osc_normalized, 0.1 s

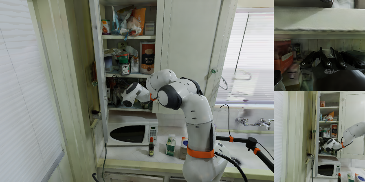R 816 -147 593, 75 -63 22, -64 -77 -1, 39. Camera -240 526 978, 77 -52 -37, -55 -83 0

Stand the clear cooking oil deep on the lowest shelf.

[0.011, -0.029, -0.013, 0.000, 0.000, 0.000, 0.99]
